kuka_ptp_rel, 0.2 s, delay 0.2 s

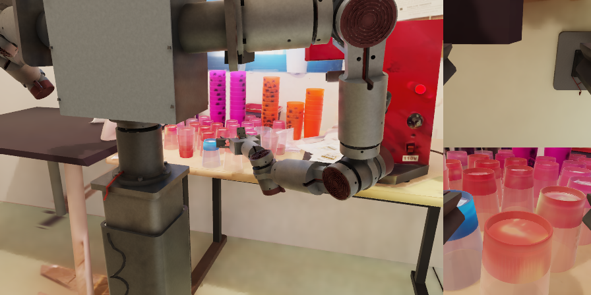R joints 102 -87 -126 -72 84 -19 -70, 441 -61 116, 86 50 -12, 51 -86 4, 81. L joints 36 47 -64 -114 -80 130 -69, 308 471 184, -3 1 -100, 0 -100 -1, 82. Camera -682 -428 456, 89 33 -30, 34 -94 -1

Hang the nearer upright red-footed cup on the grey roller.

R: PTP_REL {A1 -0.05, A2 0.10, A3 -0.06, A4 -0.02, A5 -0.08, A6 -0.05, A7 0.12}
R: GRIP(82.2)
